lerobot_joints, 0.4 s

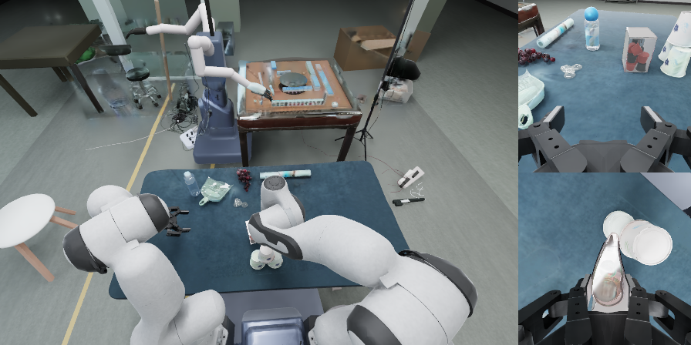R joints 13 -14 20 -148 7 135 122, 356 -16 211, 0 0 -100, -66 75 0, 36. L joints 25 22 16 -130 -60 99 110, 428 376 132, 26 -84 -47, -96 -29 0, 85. Camera -67 17 1117, 63 2 -78, 1 -100 -2
{"right_j1.pos": 13.3, "right_j2.pos": -13.9, "right_j3.pos": 20.4, "right_j4.pos": -147.9, "right_j5.pos": 6.7, "right_j6.pos": 134.8, "right_j7.pos": 122.0, "right_grip.pos": 42, "left_j1.pos": 25.4, "left_j2.pos": 21.8, "left_j3.pos": 16.1, "left_j4.pos": -129.8, "left_j5.pos": -59.9, "left_j6.pos": 99.5, "left_j7.pos": 110.5, "left_grip.pos": 100}

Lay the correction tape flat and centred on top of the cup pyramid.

{"right_j1.pos": 17.2, "right_j2.pos": -17.0, "right_j3.pos": 22.0, "right_j4.pos": -151.2, "right_j5.pos": 8.9, "right_j6.pos": 135.0, "right_j7.pos": 117.1, "right_grip.pos": 0, "left_j1.pos": 25.4, "left_j2.pos": 21.8, "left_j3.pos": 16.1, "left_j4.pos": -129.8, "left_j5.pos": -59.9, "left_j6.pos": 99.5, "left_j7.pos": 110.5, "left_grip.pos": 100}
